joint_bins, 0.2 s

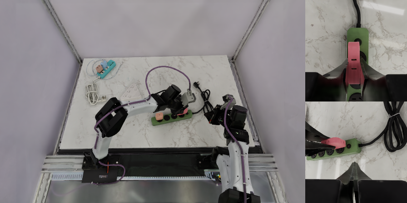R joints -15 34 25 -26 -31 11, 225 -262 134, 81 34 -48, 11 -89 -45, 0. L joints -54 117 83 -10 17 16, 278 -140 73, 17 -73 -67, -97 -23 1, 16. Camera -172 1 949, 50 3 -86, 0 -100 -3

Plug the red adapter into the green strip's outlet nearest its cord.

128 128 128 128 128 128 0 128 128 128 128 128 128 0
